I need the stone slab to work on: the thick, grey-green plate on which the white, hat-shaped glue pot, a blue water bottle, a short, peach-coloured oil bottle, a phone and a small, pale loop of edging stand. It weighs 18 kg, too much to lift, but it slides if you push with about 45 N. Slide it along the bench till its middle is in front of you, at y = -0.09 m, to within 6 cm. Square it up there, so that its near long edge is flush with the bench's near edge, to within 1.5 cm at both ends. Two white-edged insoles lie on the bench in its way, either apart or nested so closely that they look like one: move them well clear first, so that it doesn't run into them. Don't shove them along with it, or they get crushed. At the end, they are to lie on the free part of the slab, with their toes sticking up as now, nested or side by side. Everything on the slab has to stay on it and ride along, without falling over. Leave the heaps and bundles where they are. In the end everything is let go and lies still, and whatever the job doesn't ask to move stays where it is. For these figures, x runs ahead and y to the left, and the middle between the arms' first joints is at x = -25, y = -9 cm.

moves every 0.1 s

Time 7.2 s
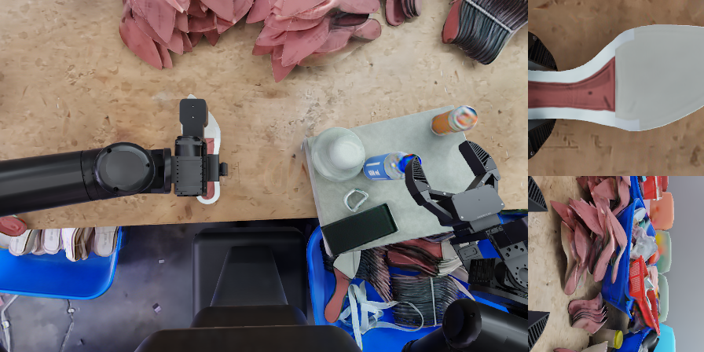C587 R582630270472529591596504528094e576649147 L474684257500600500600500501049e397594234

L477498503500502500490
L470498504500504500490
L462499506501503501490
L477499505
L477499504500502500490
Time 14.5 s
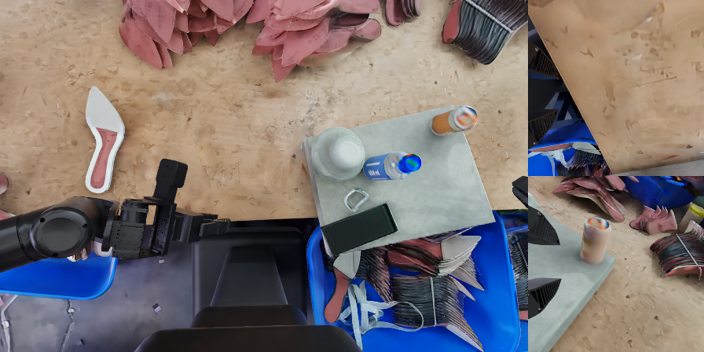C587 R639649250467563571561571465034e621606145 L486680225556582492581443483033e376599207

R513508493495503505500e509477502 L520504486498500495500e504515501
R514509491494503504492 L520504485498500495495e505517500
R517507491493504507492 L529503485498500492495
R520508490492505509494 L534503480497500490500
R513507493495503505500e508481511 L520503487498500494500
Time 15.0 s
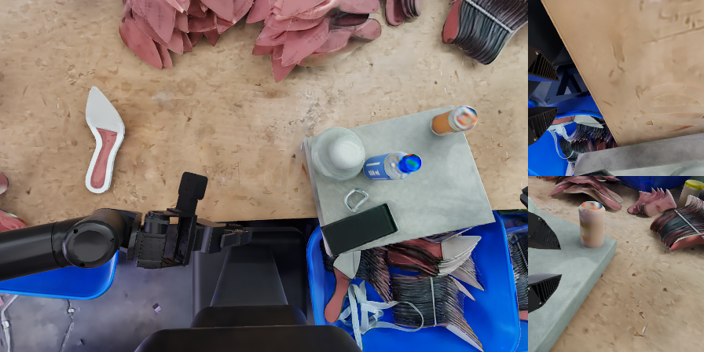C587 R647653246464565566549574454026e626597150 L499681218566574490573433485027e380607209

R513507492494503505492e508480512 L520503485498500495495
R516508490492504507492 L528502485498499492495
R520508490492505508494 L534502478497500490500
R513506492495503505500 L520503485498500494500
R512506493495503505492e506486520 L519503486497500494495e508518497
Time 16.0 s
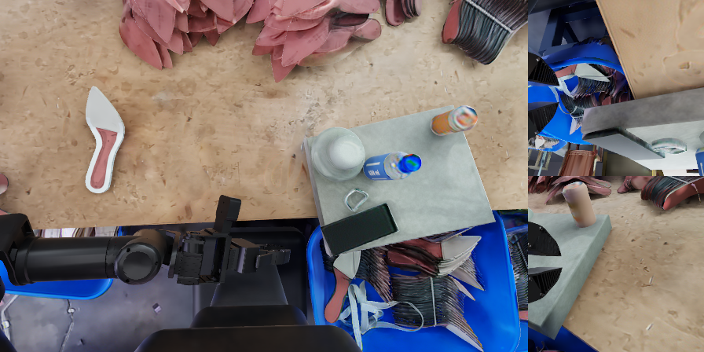C587 R659659239456568558527572436012e632586172 L525681206584553488552415490016e390624211

R506517496496502503500 L532500479497500489500
R505512496497502502500 L519502486497500494500
R501517497 L520503487498499495500e513519492
R499522499 L528502486498499492500e518525490
R497525498 L531500482497500491500
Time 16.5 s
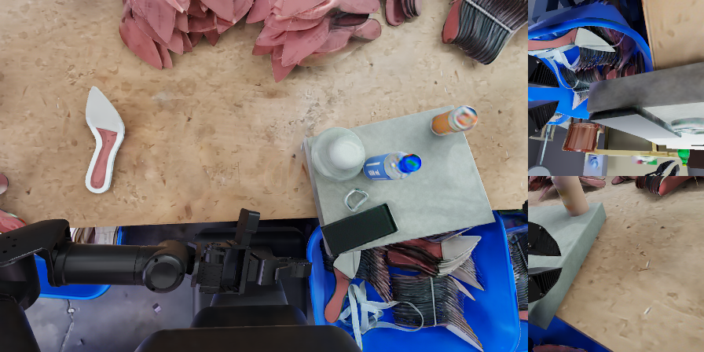C587 R660667239456568558524571434012e632587179 L538681198591540487539408493014e399635208

R496529499 L530506489498499494500
R496534499 L532510492498499495500
R497525496 L521509494
R497522493497499500500 L518511497
R498521497 L520512500
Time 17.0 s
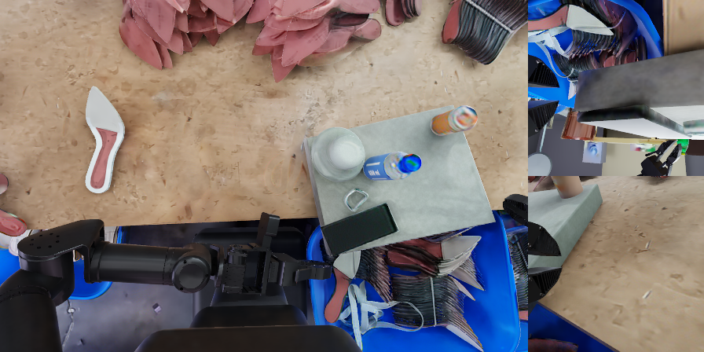C587 R658679240455568558524572434012e631590185 L551685195593534487534406495014e410642208

R496520497 L518510499
R497515494 L514509501e513510494
R496511496 L513507503500499500500e512509493
R496508497 L509505503
R497505496 L504503504500498500500
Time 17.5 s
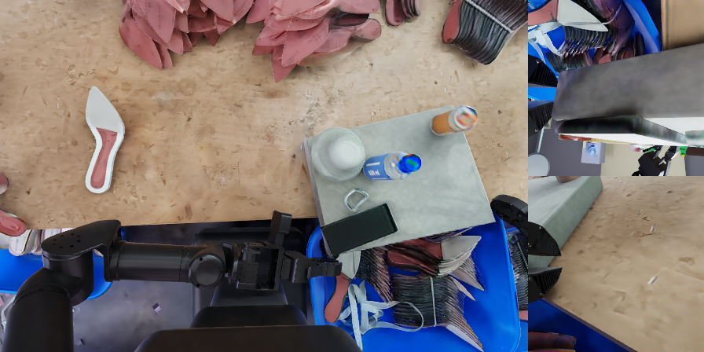C587 R656685239455569556524570433012e631591187 L557688197593534488534406495014e416646207

R495503497 L502502506
R495500499 L502501505500497500500
R495498501 L501501505500497500500
R495499500 L501501503499498500500
R495499499 L501500505500497500500
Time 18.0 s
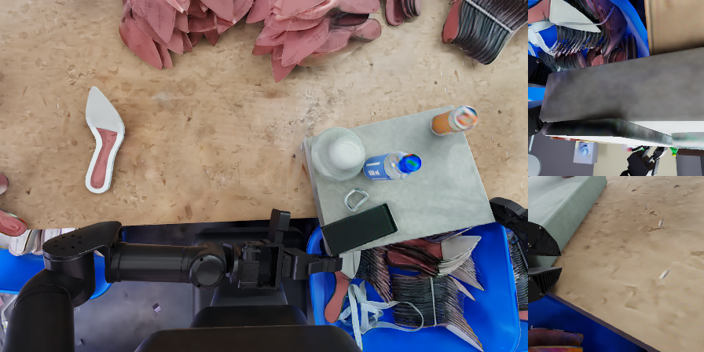C587 R654686237455569556524570433012e632590182 L558688200594534492534406497014e416647206

R495499500 L501500505
R495499500 L501500503499498500500
R496499501 L500500503
R496498500 L500500503
R496499500 L500500503
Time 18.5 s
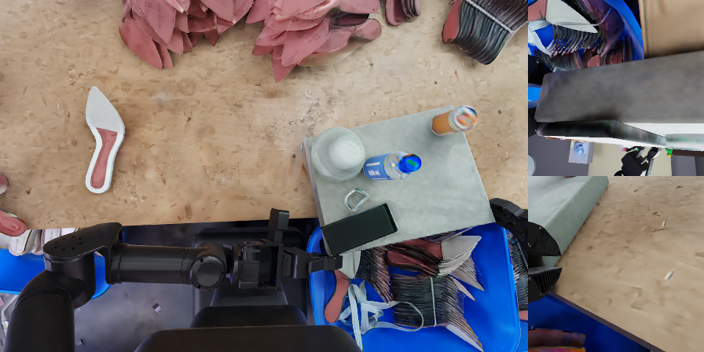C587 R653686237456569557525570433011e632589178 L558688200594534493534406498014e416647206

R496499501 L500500503
R496500500 L500500503
R496500500 L500500503
R496500500 L500500503
R497500500 L500500503
R497500500 L500500502
R497500500 L500500502
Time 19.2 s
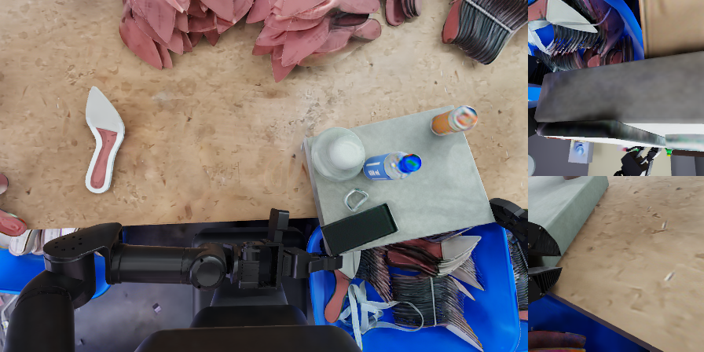C587 R653685237456569557525571434011e632589178 L558688200594534493534406498014e416647206

R497501500 L500500502
R497501500 L500500502
R497501500 L500500502
R497501500
R497501500
R496501499 L500500504
R494501498 L500501507
R493501497 L499501509
R492502497 L499501512
R491502496 L499502514
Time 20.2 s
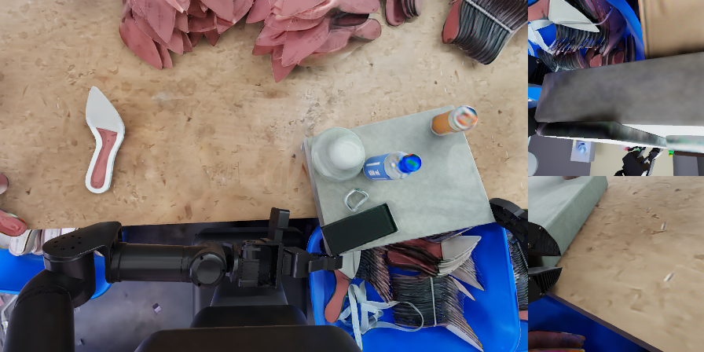C587 R653685237457569558525571434011e632588176 L558688200594534492534406499013e416647206

R489502495 L499502516502497500500
R488503495 L498502519502497501500
R487503494498498502500 L498503521502497501500
R486503493498498502500 L498503523502497501500
R485504493498498503500 L498503526502497501500
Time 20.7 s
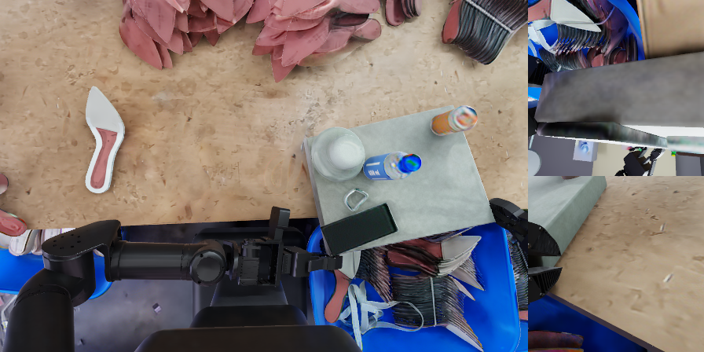C587 R653685237459569559526571434011e632588172 L558688200594534490534406499013e416646207

R483504492498498504500 L497503528503496501500
R482504491498498504500 L497504531503495501500
R482504491497498503500 L497504531503495501500
R482504491497497503500 L497504530503495501500
R481504491497497504500 L496504531503495501500
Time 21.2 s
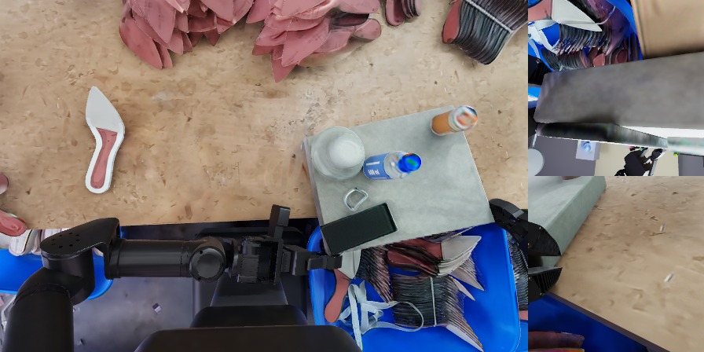C587 R653685237460569560526571435011e632588170 L557688200594533489533406500013e416646208

R481505491497498504500 L495504531503495501500
R480505490497499504500 L494504532504494501500
R479504490497498504500 L493504532503494502500
R479504490497498504500 L493504531503495502500
R500500500500500500500 L500500500500500500500
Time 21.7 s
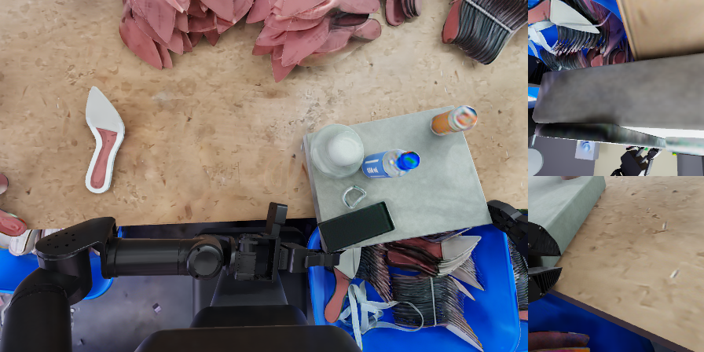C587 R652685236461569561524571434011e632587166 L556688202594533489533406499014e415645208

R500500500 L500500500
R503501502 L504500500
R503501501 L504501499
R503501501e500500502 L502501500
R503501499
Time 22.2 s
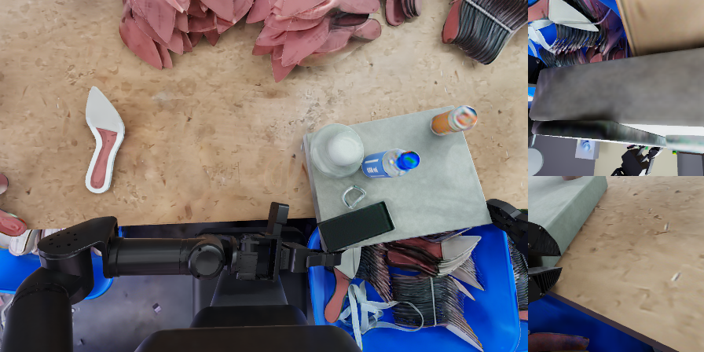C587 R651685237460569560524571434011e632588168 L557688202594533489533405499013e416646208

R503500499
R503500498
R503500499
R502500500
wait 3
R499500500 L500502502
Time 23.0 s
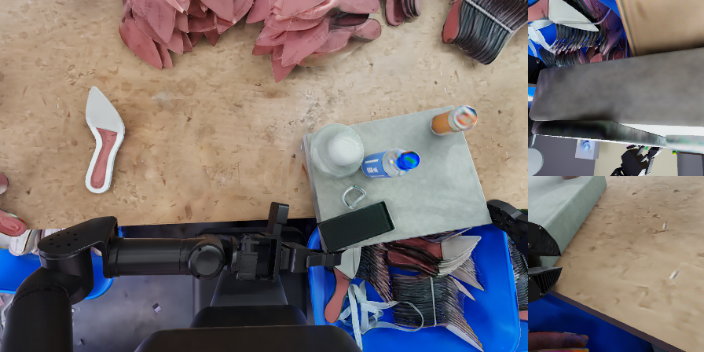C587 R652686236460569560524571434011e632588168 L557688202594533489533405499013e416646208

R497501499 L499502505
R494500499 L499502507
R493500499 L499502509
R492500498 L499503512
R490500498 L499503514
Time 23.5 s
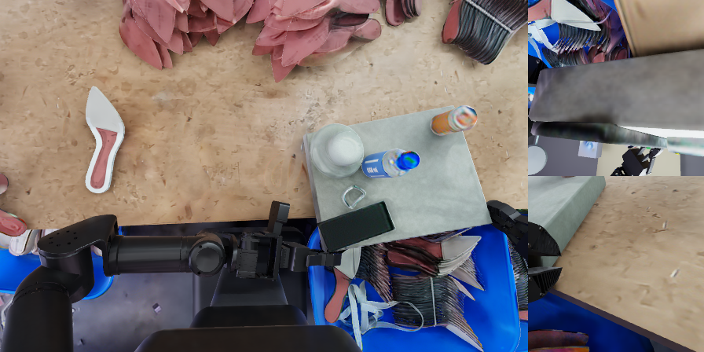C587 R652686236463570561525571434011e631587165 L557688202594532487532405500013e416645209

R488500497 L498503517
R486501497 L498503519502497501500
R484501496 L498503521502497501500
R482502496499499503500 L498504524502497501500
R480502495499498503500 L498504526502496501500
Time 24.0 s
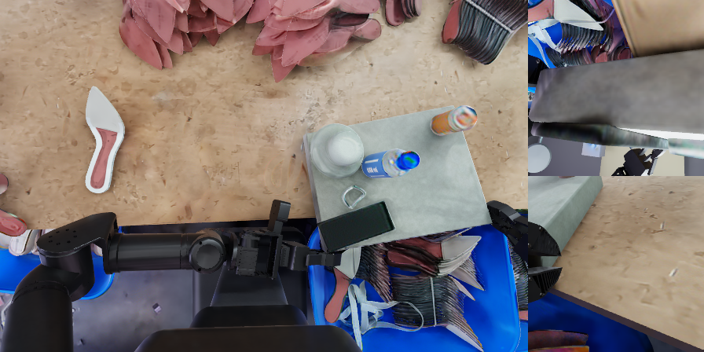C587 R652686236466570563524571434011e631587161 L557688202594531485532405500014e416645210

R478502494499497504500 L498504528503496502500
R478502494498497504500 L497504529503495502500
R478503494498497505500 L497504529503495501500
R477503494498497505500 L496504529503495501500
R476503493498497505500 L495504530503495501500
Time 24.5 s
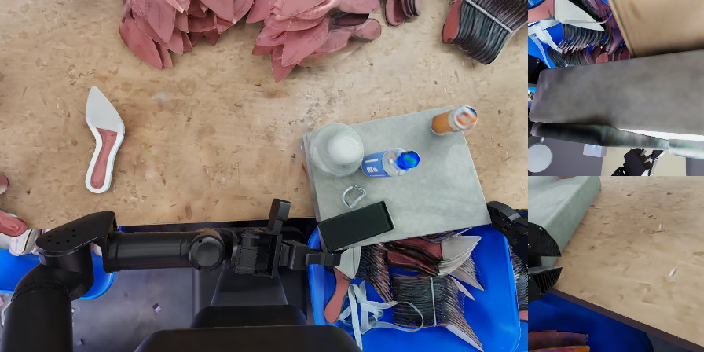C587 R651685235467570564523571434011e630587159 L556688202594531484532405500014e416644210

R475503493498497505500 L494504531503495502500
R474503492498497505500 L493504531503495502500
R474503492498497505500 L493504531503495501500
R473503492498497505500 L493503530503495501500
R473503492498497504500 L493503529503495501500
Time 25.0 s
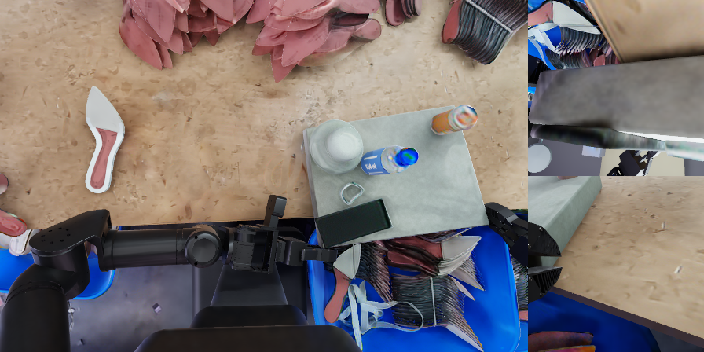C587 R650685235469570565522572434011e630587155 L554688204594531484532405500014e414643211

R473503492498497505500 L493503528503495501500
R473503492498497505500 L493502528503495501500
R473503492498497505500 L494502527503496501500
R473503492498497505500 L494502526502496501500
R473504492498497505500 L494501526502496501500
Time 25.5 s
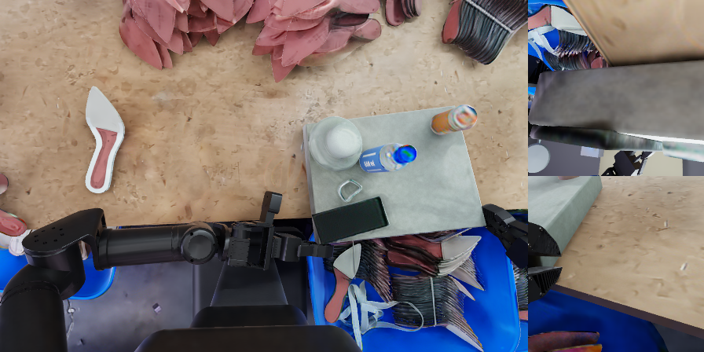C587 R649685234471569566520572433011e628586151 L552688207594532485532405501014e413642211

R473504492498497505500 L494501526503496501500
R472504492498497505500 L494502526503496501500e495498499
R472504492498497505500 L494501525503496501500e495498499
R472504492497497504500 L494501525502496501500
R472504492497497504500 L494501524502496501500
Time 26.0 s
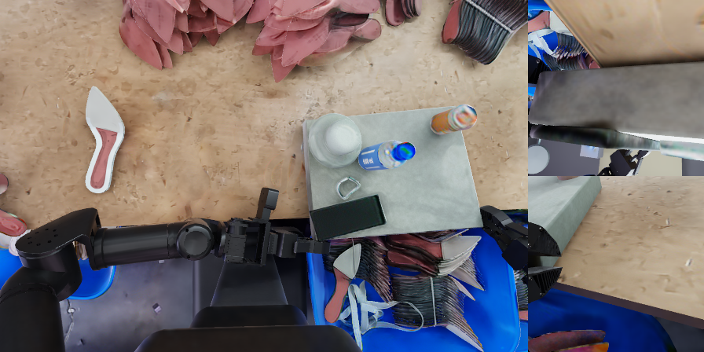C587 R647685233473570567518572432011e627586148 L550688209594532485532405500014e411642211

R472503492498497505500 L493501524502496501500
R472504492498496505500 L493501524502496501500
R472504492498496505500 L494501523503496501500
R472504493498497505500 L494501523503497500500
R472504493498497505500 L494501523502497500500
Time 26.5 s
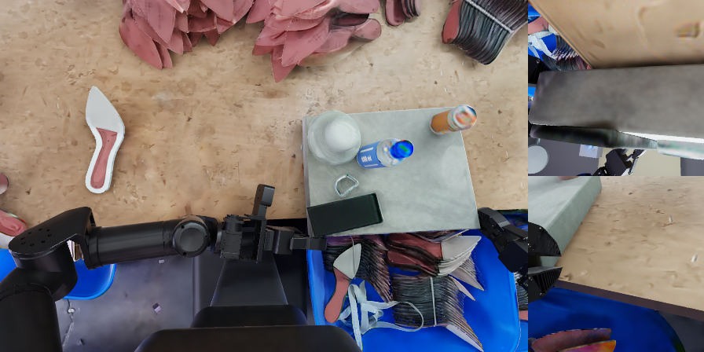C587 R645685232474569567516572432011e626585145 L548688211594532486532405500014e409641211

R472504493498497504500 L494501523502496501500
R472504493498497504500 L494502523502496501500
R471504492498496505500 L493502523502496501500
R471503493498496505500 L493501523503497501500
R471503493498497505500 L494501523503497501500
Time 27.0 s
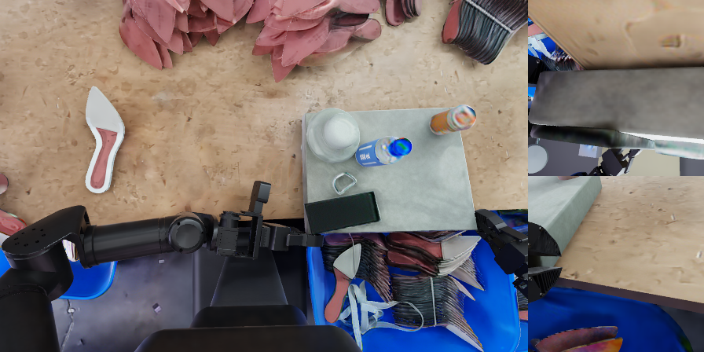C587 R644685231476569568514572432011e625585142 L546688213594532486532405500014e408639212

R471504493498497505500 L494501522502497501500
R471504493498497505500 L494501522502496501500
R471504493499497505500 L494501522502496501500
R470503493499496504500 L494501522502497501500
R470504494498496504500 L494501522502497501500
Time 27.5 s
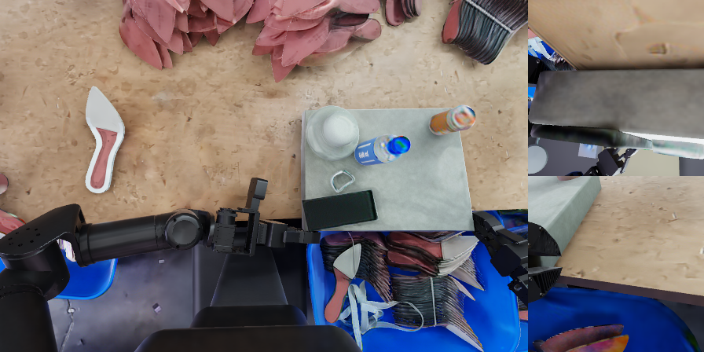C587 R642685230479569569512572431011e623585139 L544688215594532486533406500014e407638212

R470504494498496505500 L493501522502497501500
R470504494498496505500 L493501522502497500500
R470503494498497505500 L494501522503497500500
R470503494499497505500 L494502521502496501500
R470503494499497505500 L494502521502496501500
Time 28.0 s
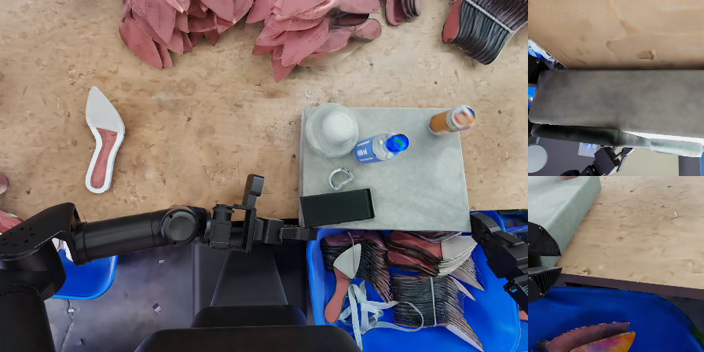C587 R640685229481569569510572431011e621584136 L542688217594532486532405500014e406637212

R470504494499497505500 L493501521502497501500
R470504495498496505500 L493501521502497501500
R470504495498496505500 L493501521502497501500
R470503495499497505500e495503493 L494501520502497501500
R471503495499497505500e495503493 L495502519502497501500
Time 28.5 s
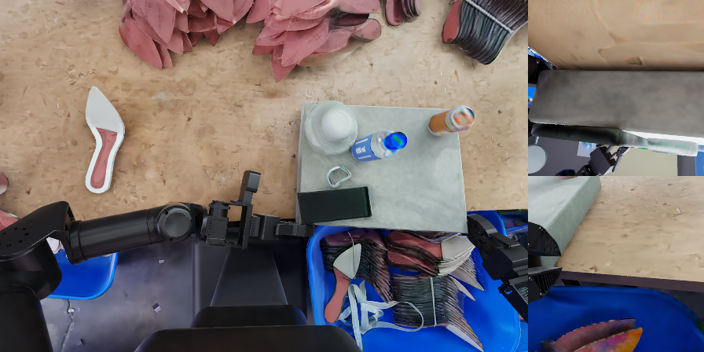C587 R638685228482569570508572431011e620584134 L540688219594532486532405500013e404636213

R472503496499496505500 L496502518502497501500
R472503497499495504500 L496501518502497501500
R478503497499495504500 L497501514502497501500
R482503498499495505500 L498501510502497501500
R485503498499495505500 L499501508502497501500
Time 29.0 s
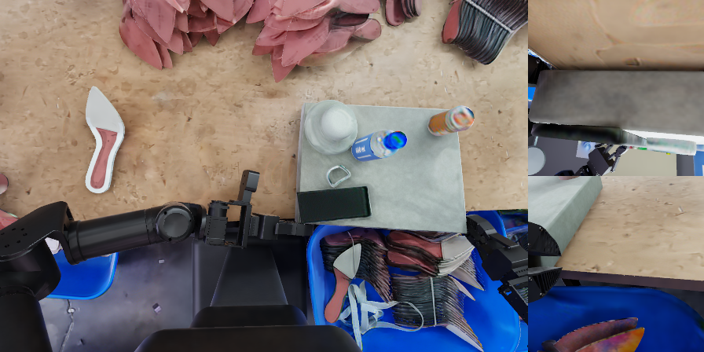C587 R638685228481569570508572431011e620585134 L539688220594533487533406500013e404636213

R485503498499496504500 L499501508
R487502498499497503500 L499500506e499503495
R490502498499497503500 L499500504e499503494
R492502499499497503500 L500500502
R494502499499497502500 L500500500
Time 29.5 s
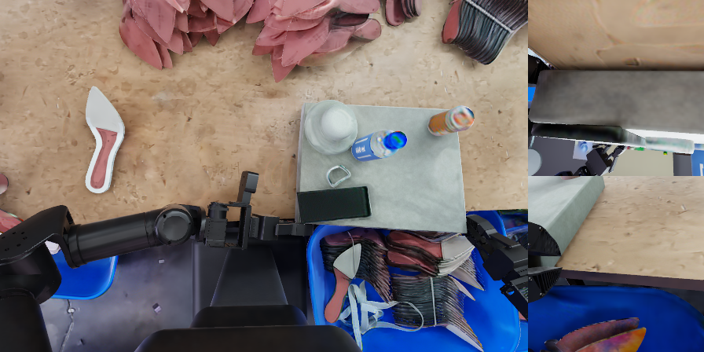C587 R638685228478569569507572431011e621585135 L539688220594533489533406499013e404637211

R496502499 L500500499
R496501499 L500500498
R496501500
R496501500
R496501500
R496501500
R496501500
R496500500
R496500500
R496500500
R496500500
R496500500
R496500500
R496500500
R496500500
R499499501501499501500 L500499498500499499500
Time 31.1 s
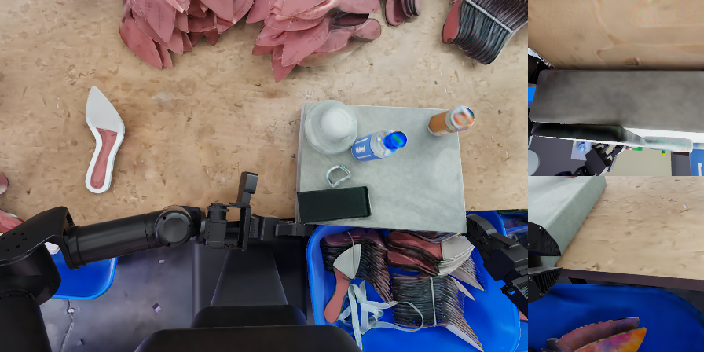C587 R638685227477569568508571430011e622585137 L539688220594533491533406499013e403637210

R502499503502499502500 L501499497500498498500
R509498508505498503500 L502498494500495496510
R515497512508497503500 L502498492501492494510
R516498522509498502500 L502498491500491493520
R512499531509498502500 L503499492500491493515
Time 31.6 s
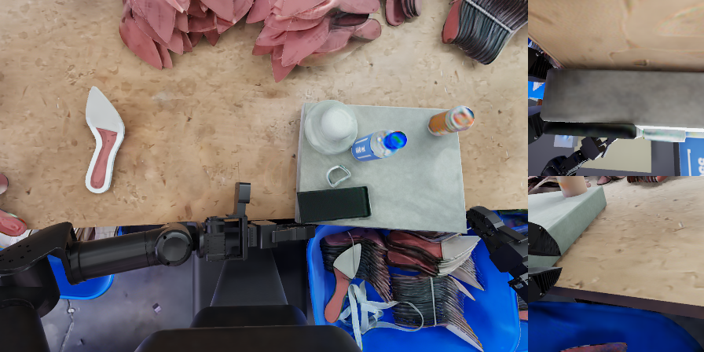C587 R641684235469558575507580441011e626589146 L540687220597525504525403501029e402640203

R505500536508497502500 L503499494500492494522
R502501536506498502500 L503499495500494495516
R500501532505499502500 L503498497500494496510
R501501532506498501500 L503499498500494496516
R501501534506498501500 L504499497500494495514
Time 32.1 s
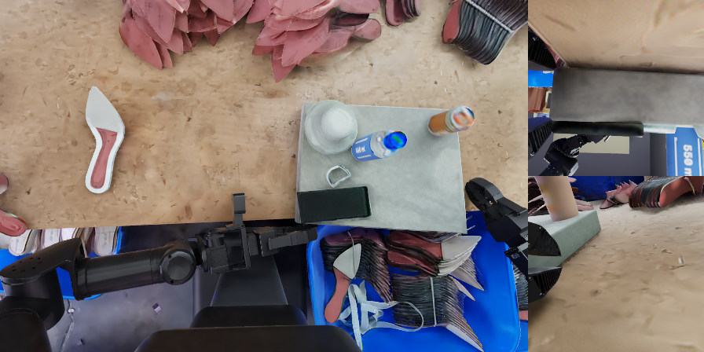C587 R640683253463547580505587451011e630593165 L541686220597516516516401502053e403644196

R501501534505498501500e504502540 L504500498500494496510
R501502532505498501500e502488564 L504500498500494496515
R502501533506499501500 L505499499501494496512
R495511526502496499500 L505501498501495496509
R500512522502497500500e485517549 L510501499500496497508
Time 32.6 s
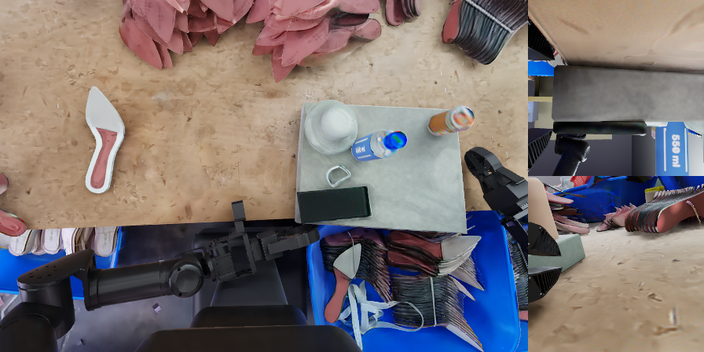C587 R640682272459535584503593462011e629592195 L544686220596509527509400502071e407648191

R500507529504497501500e482528539 L515501501500497498506
R498505529505497500500 L516499501
R498504525504498500500 L522501503e521511494
R497505525504499500500 L531501506e528513495
R496505518 L534500507
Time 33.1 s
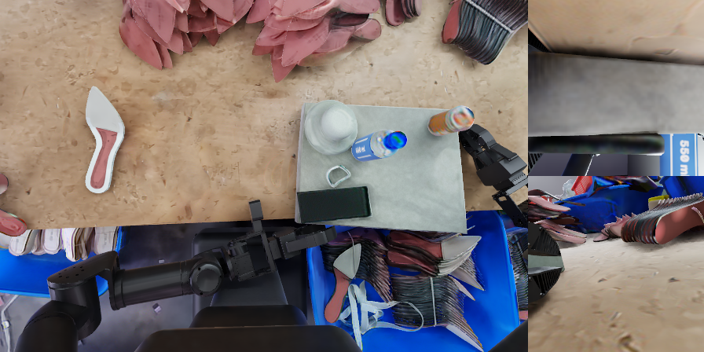C587 R637684286455528585502595469011e621607208 L556686222596508528508400502076e417653189

R498503508 L530500506
R500500503 L519501503
R501499502 L507500502
R503499501e502502495
R503499501
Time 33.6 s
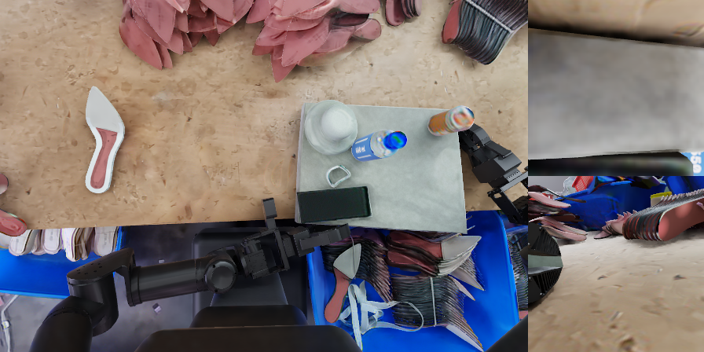C587 R636685287454529584503595469011e620608208 L562686223596508528508400502076e423655190

R504496502
R503498501
hold
hold
R503500500 L497500499500499499487
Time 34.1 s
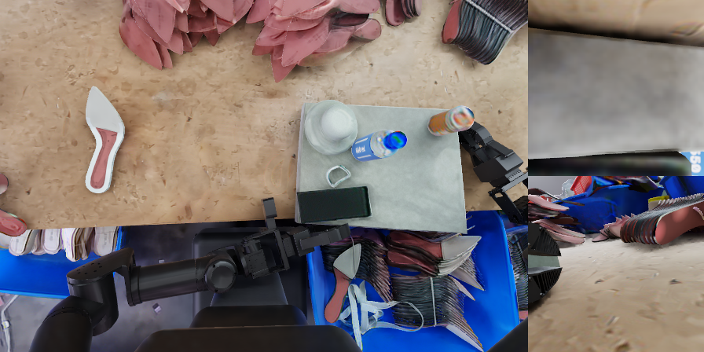C587 R637684287455528585502595470011e620609208 L562686223596507529507400502075e423655190

R504500500 L495500499500499499487
R502501501 L494501497499500500490
R501501501 L494499497
R501501500 L494499497
R502500500 L494499497
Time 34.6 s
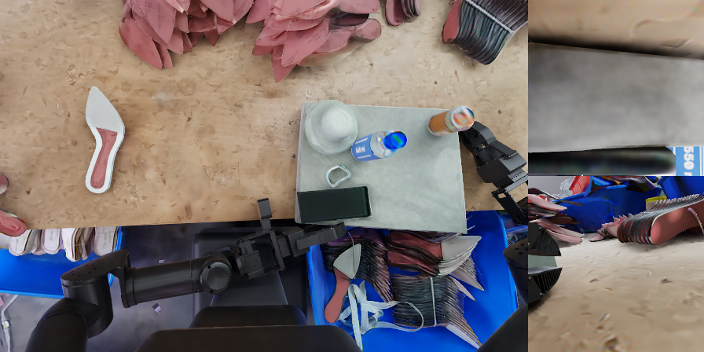C587 R639684287456528585502595470011e618613208 L559686223595508529507400502064e421654189

L496499497
L498499498
Re497507498 L500499498
R499500502e497507498 L500499498
Re497507498
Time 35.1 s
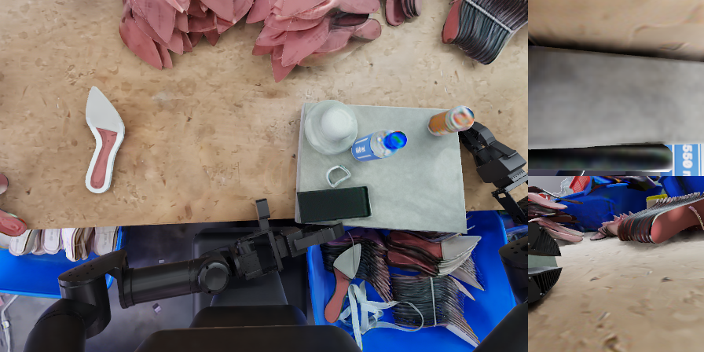C587 R638685287455528585503595470011e617615207 L558686223595508529507400502064e420654189

R501498501
hold
hold
hold
hold
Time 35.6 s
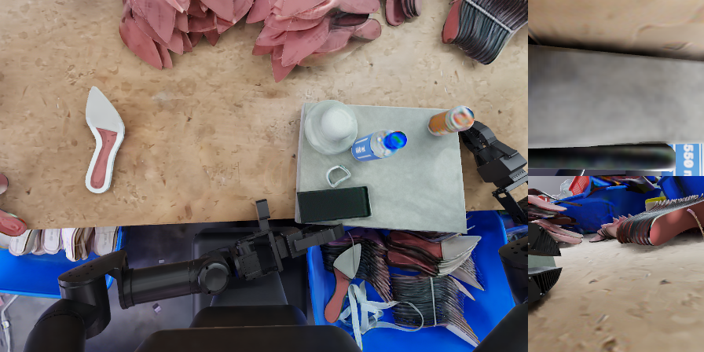C587 R639684287456528585502595470011e617615207 L558686222595507529507400502064e420654189

hold
R498500500 L503500501
R496500500 L506500501
R493500500 L513500503501502500500
R493499500 L517501504
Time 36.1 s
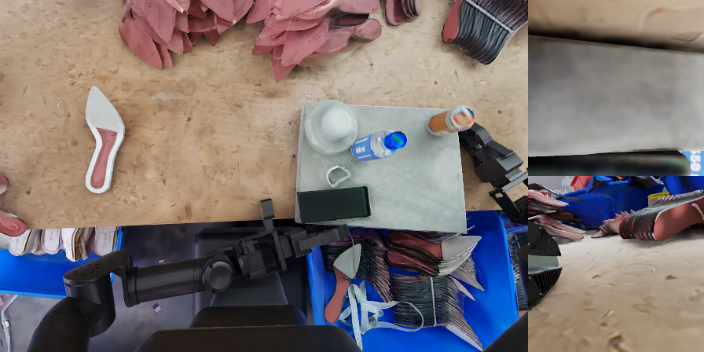C587 R637685287455529585503595470011e620611207 L562686223596507527507400502064e423654190

R493494500e509488491 L511501504
R493498501501499502500e503500493 L509502502500501500500
R499496501e502501494 L510502503
R499498501 L511500503500501500500
R499499500 L507501502
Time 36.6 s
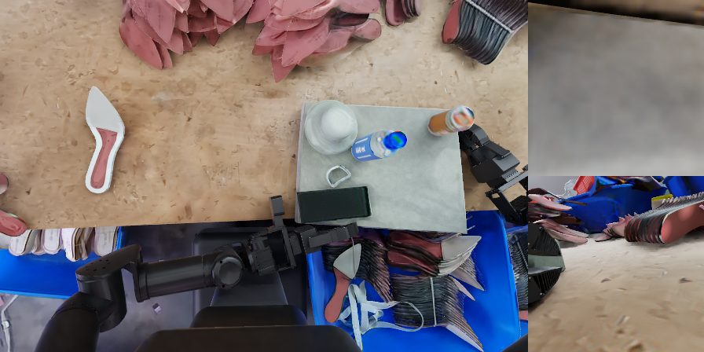C587 R634685287454527585502595470011e622607204 L567686223596506526506400502064e427655191

R498498500 L505501503501501501484
R497498500 L505501503501501501484
R499498500 L504501502500500500488
R498498500 L502501501500500500479
R498498500 L500500501500500500482
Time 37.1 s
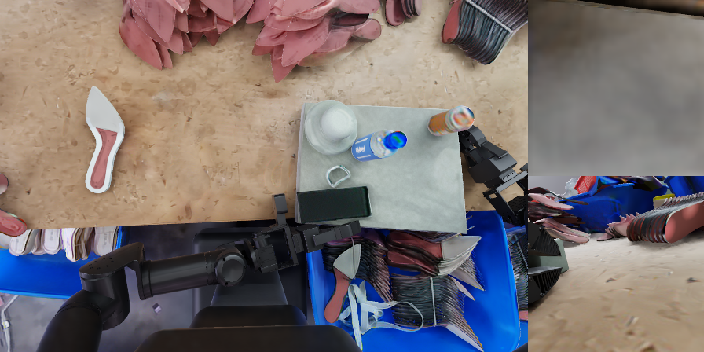C587 R633685287454527585502595470011e624605202 L568686224597507525507400502046e429655192

R497498500 L501499501500500500480
R497499500 L501499501500500500480
R497499500 L501499501500500500480
R496499500e503500493
R496499501e502501493
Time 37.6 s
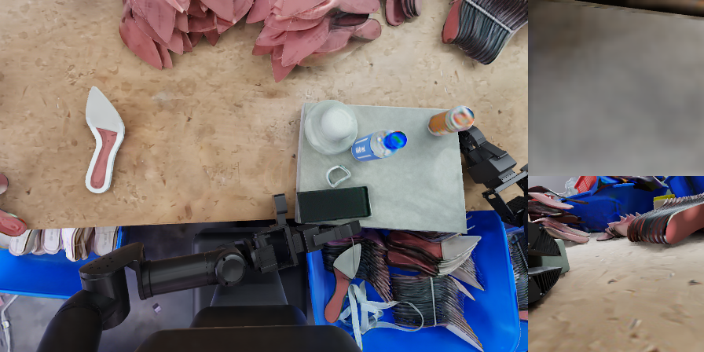C587 R632685287455528585503595470011e625604200 L568686224597507525507400502046e429655192

R497498501
R497499500
R497499500
R497500500
R497500500
R497500500
